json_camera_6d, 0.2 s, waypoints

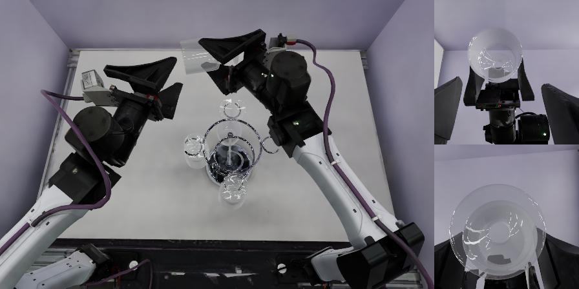R -17 -191 557, -63 -71 31, 2 38 93, 69. L -91 -136 526, 34 -88 32, -1 -35 -94, 86. Camera 850, -1 -35 -94
{"right": {"position": [-0.017, -0.191, 0.557], "rotation": [0.776, -0.591, 0.220, 0.024, 0.375, 0.927], "gripper": 0.069}, "left": {"position": [-0.091, -0.136, 0.526], "rotation": [-0.942, -0.313, 0.123, -0.008, -0.346, -0.938], "gripper": 0.086}}

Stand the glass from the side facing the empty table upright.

{"right": {"position": [-0.017, -0.191, 0.555], "rotation": [0.770, -0.597, 0.223, 0.019, 0.372, 0.928], "gripper": 0.050}, "left": {"position": [-0.077, -0.159, 0.544], "rotation": [-0.941, -0.314, 0.124, -0.005, -0.352, -0.936], "gripper": 0.086}}
